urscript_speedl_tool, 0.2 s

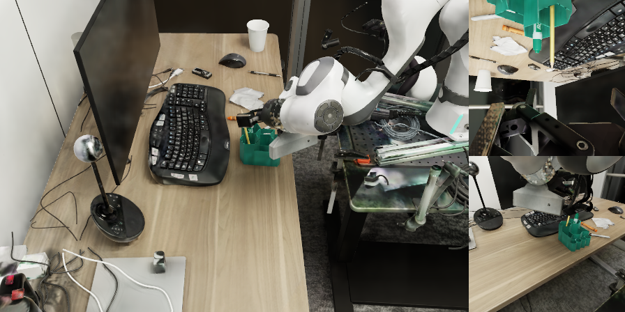R 49 796 968, -42 56 71, -87 -3 -50, 88. Camera 1016, 0 71 71, 100 0 0

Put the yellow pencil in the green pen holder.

speedl(in_tool([0.000, 0.002, 0.002, 0.00, 0.00, 0.00]), a=5)
rq_move(0)
